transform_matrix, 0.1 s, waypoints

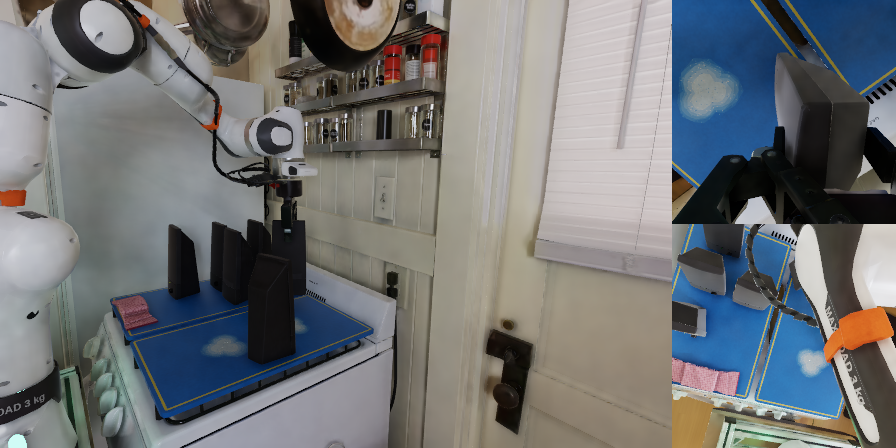R 589 169 238, 2 -1 -100, 64 77 1, 60. Camera 72 -646 444, 63 75 -17, 77 -64 3
matrix: -0.765 0.644 0.023 0.589 0.644 0.765 -0.009 0.169 -0.023 0.008 -1.000 0.238; gripper: 0.060

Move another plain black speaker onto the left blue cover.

matrix: -0.499 0.867 0.002 0.604 0.867 0.499 0.000 0.206 -0.001 0.001 -1.000 0.228; gripper: 0.020
